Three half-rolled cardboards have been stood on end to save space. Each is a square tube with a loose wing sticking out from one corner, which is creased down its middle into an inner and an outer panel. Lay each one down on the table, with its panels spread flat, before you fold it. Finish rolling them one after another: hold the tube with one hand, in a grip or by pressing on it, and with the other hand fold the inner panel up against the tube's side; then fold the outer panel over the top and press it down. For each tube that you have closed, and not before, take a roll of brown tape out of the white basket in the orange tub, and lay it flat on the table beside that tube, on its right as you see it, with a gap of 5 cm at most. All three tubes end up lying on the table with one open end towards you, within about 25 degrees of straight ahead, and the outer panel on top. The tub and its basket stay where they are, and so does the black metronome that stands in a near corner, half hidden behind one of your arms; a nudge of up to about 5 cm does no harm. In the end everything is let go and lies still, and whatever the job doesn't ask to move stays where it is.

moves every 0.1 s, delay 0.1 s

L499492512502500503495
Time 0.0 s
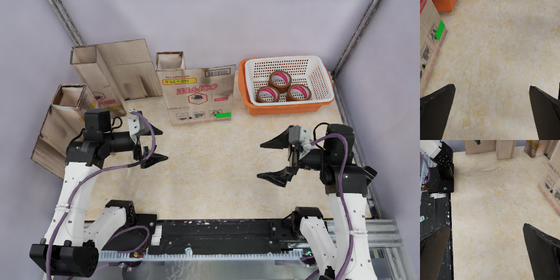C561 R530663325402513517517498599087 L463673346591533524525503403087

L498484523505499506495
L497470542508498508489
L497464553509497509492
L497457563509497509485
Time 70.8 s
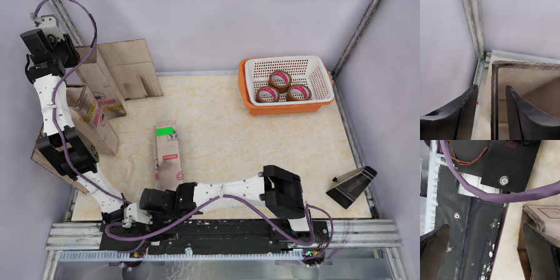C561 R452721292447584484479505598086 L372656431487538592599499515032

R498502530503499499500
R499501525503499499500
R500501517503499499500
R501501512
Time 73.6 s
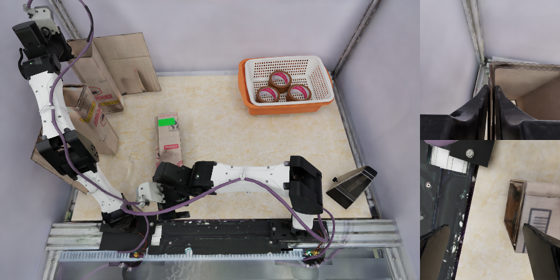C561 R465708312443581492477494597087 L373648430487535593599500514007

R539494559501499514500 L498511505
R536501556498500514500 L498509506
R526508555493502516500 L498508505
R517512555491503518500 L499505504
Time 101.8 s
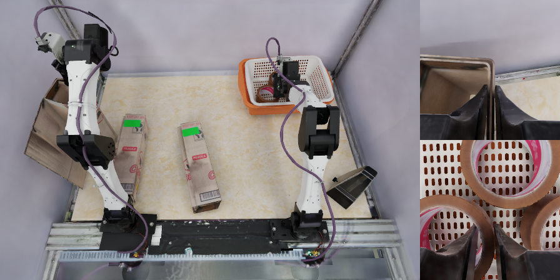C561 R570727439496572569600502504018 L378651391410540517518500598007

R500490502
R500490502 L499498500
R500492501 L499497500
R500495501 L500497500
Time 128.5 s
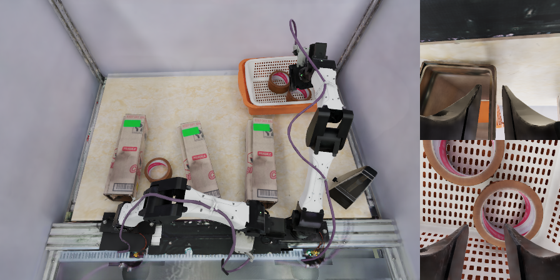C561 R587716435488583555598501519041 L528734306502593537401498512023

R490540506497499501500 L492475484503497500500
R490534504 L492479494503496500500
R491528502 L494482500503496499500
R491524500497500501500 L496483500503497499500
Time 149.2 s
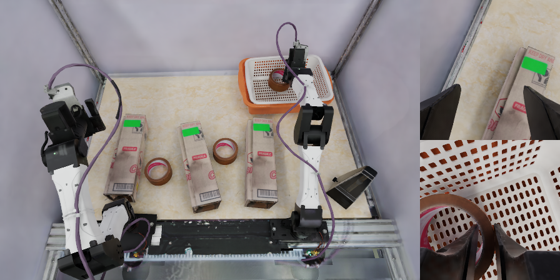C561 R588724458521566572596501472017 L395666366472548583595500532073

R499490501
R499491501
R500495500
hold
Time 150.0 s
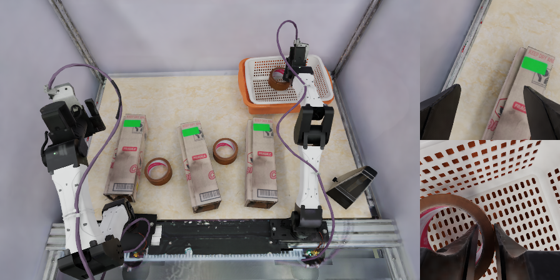C561 R588722458521566573596501472017 L395666366472548583595500532073

R499489497
R499479495502500501490
R500463488502499500490
R500446483503497500490
R500429469501491498490
R500416460500486497490
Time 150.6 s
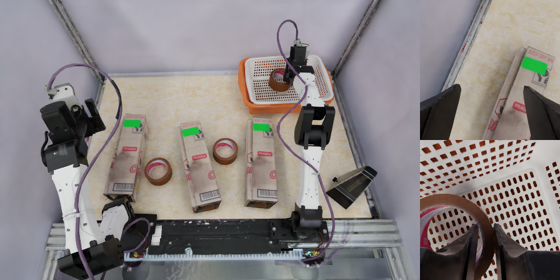C561 R588720455520568571596500473017 L395666366472548583595500532073

R503420444496478495490
R507431433491472493490
R509452420487466492490
R508468414484462491490
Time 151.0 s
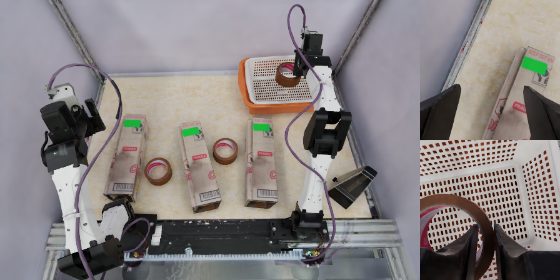C561 R591693438510569572599493493017 L395666366472548583595500532073

R504486408483459493490
R500494407484456494490
R493506408488454498490
R488513409491453501490
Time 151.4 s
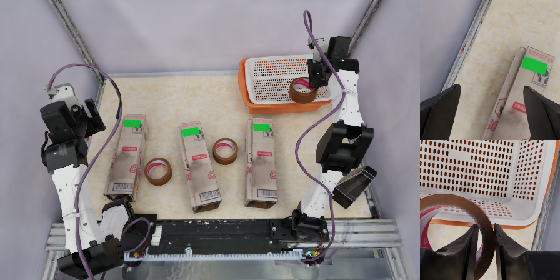C561 R595690412493580560595488528017 L395666366472548583595500532073

R476521413495453506490
R467525418499454511490
R453528425504456517490
R444527430508459522490
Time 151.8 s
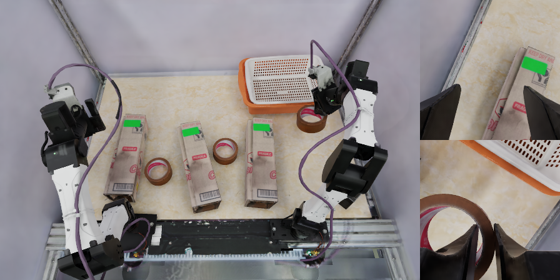C561 R593697388472583548581494558017 L395666366472548583595500532073

R442527442510466523490
R444527453512472523490
R455533469511480520490
R466539482510486516490
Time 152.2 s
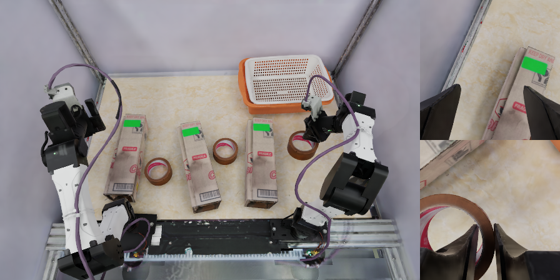C561 R578710367443573537559505580017 L395666366472548583595500532073

R479541494509491512490
R486541501508494509490
R490537504507497508490
R491535503505498508490
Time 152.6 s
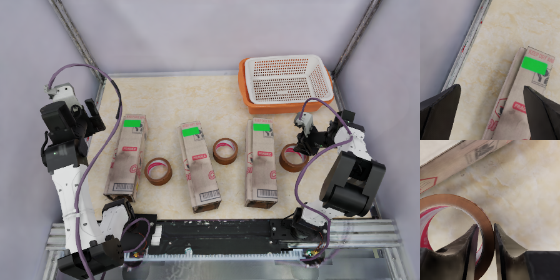C561 R575724365438569537554503584017 L395666366472548583595500532073

R491525502504498507490
R491516501503498508490
R491508500503499508490
R489504497501499508490
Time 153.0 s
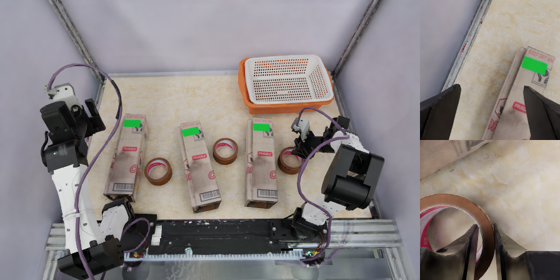C561 R576730367439569539554501584017 L395666366472548583595500532073

R488503494500499509490
R487502493499499509490
R487502492499499509490
R487502491498499510490
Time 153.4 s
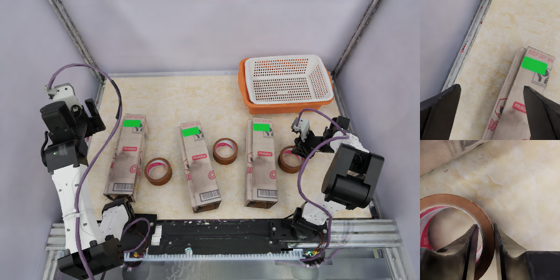C561 R576730368439568540553498584017 L395666366472548583595500532073

R488501492498499509490
R491499495499499507490
R493499495499499505490
R495499496499499503490
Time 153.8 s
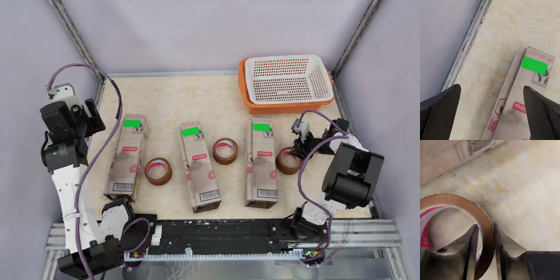C561 R574731367434564540553502585017 L395666366472548583595500532073

R498500497
R499501498
hold
hold
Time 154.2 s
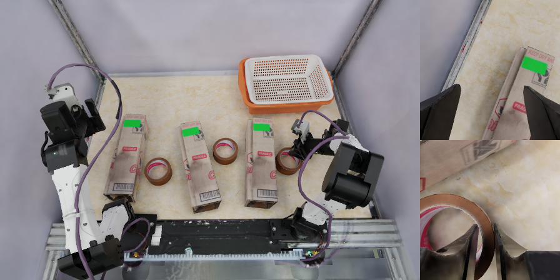C561 R573730366433563539552503585017 L395666366472548583595500532073

hold
R501501500499500499519
R501501500499500499519
R501501500500500499517
hold
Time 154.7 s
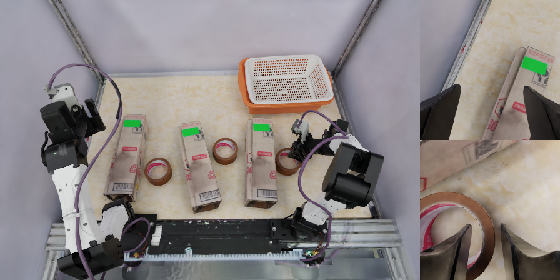C561 R573730366433563538552504585034 L395666366472548583595500532073

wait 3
R502492500
R502484499
R505468499500501499500
R508451501502502498500
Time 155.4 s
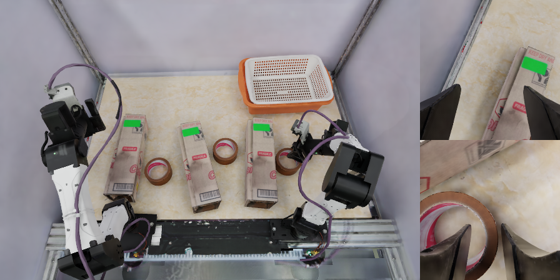C561 R572730364432563537552507585035 L395666366472548583595500532073

R514436501504508497505
R515430497503513497505
R518433490502524499511
R521436488501533501508
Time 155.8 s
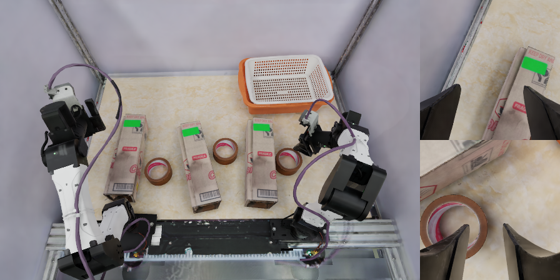C561 R576713366437563545558500581040 L395666366472548583595500532073

R525442487501542502515
R528446489501548502510
R531450492502552503516
R535453493503555504510
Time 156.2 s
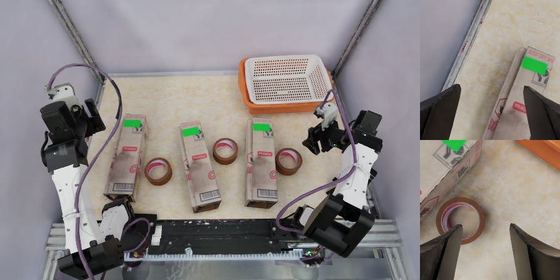C561 R582694362457560567583496556057 L395666366472548583595500532073

R539454494505557505513
R543453494507558505507
R543450494510556503508
R542445495512553501500
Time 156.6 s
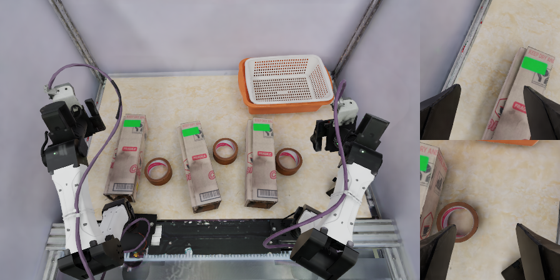C561 R590684358491560580599500511071 L395666366472548583595500532073

R538447496513546499500
R536451495513541498500
R528464497511530498500
R521472498509521498500
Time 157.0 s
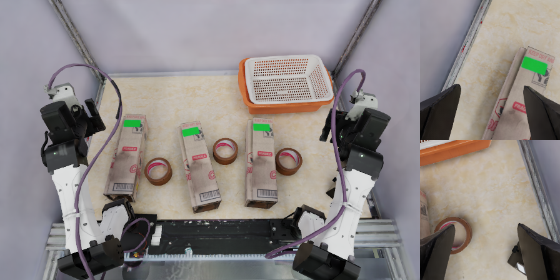C561 R599674356522556580596501473074 L395666366472548583595500532073

R514477500508513498500
R511478501508509497500
R508478502508507496500
R507479502508506496500
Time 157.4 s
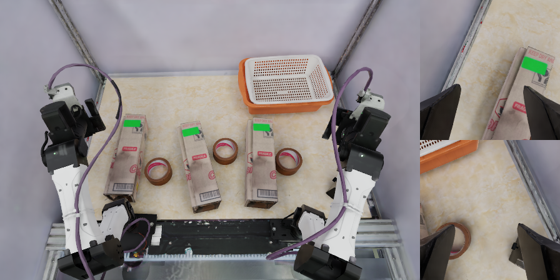C561 R601673355529556578593502464074 L395666366472548583595500532073

R506480503507504496500
R505482503507503497500
R504488504505501498500
R502495503
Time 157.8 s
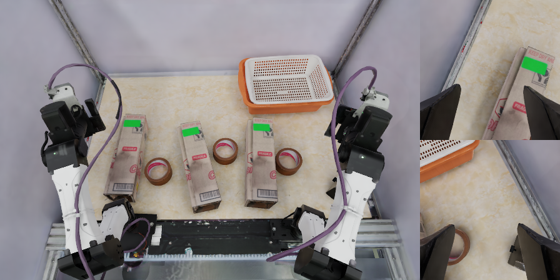C561 R602668355534551579592502460074 L395666366472548583595500532073

R501499502
hold
R500502500
R499503500
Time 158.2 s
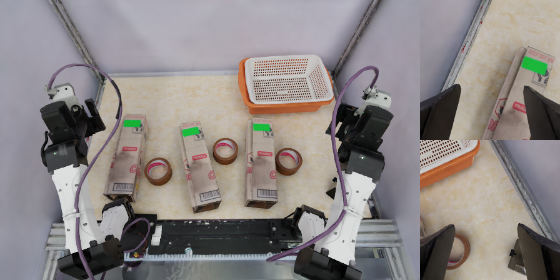C561 R603667356534549580592502460074 L395666366472548583595500532073

R499503500
R500503500
R500503500
R500502500
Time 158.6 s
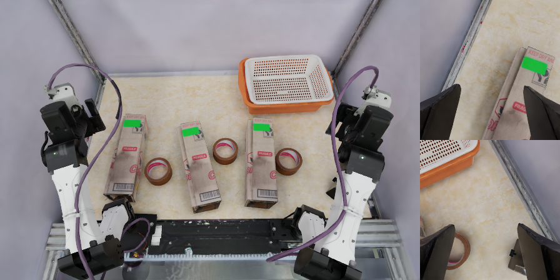C561 R603667356534549580592502460074 L395666366472548583595500532073

R500503500
R500502500
R500502500
R500502500
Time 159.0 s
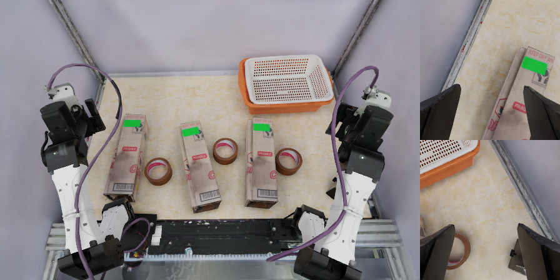C561 R603667356534549580592502460074 L395666366472548583595500532073

hold
hold
hold
hold
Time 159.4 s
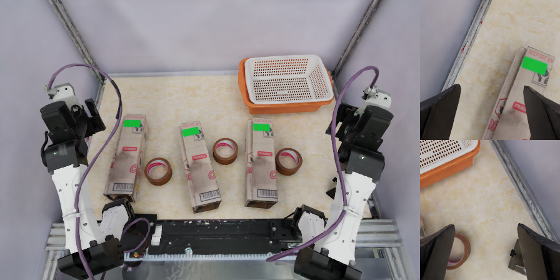C561 R603667356534549580592502460074 L395666366472548583595500532073

done
